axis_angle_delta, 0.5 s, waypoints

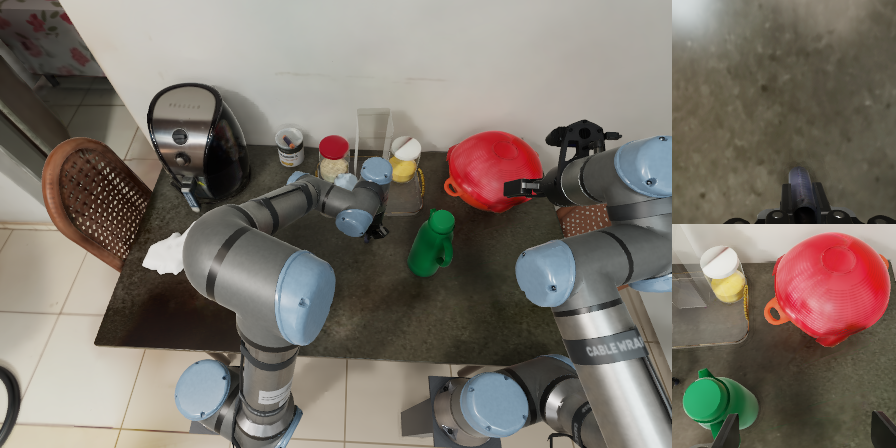R 375 -360 427, 50 1 -87, 1 -100 0, 88. L 477 -53 52, 1 0 -100, 68 73 0, 18. Camera -88 18 1035, 52 3 -85, 5 -100 0

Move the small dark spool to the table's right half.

left position: 0.0 0.1 -1.0; rotation: 0.03 1.00 0.02 0.4; gripper: 5.8
